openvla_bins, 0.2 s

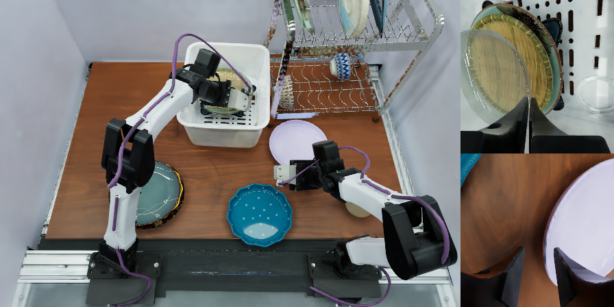R 226 64 1035, -42 0 91, 0 -100 0, 36. L -39 -174 1039, 45 5 89, -16 99 2, 3. Camera 971, 1 -48 -88

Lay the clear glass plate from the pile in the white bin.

128 128 133 127 128 129 107 128 133 137 127 128 128 0
